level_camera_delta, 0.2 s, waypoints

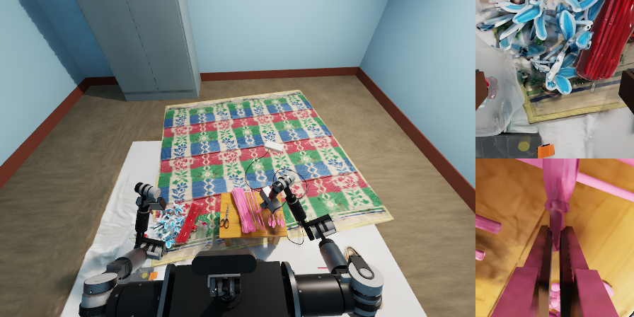R 145 1133 573, -11 99 13, -48 -17 86, 4. L -528 1151 554, 0 100 1, 100 0 -1, 74. Camera 1432, -2 76 65, 100 3 0

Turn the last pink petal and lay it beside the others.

R498500489505455493497
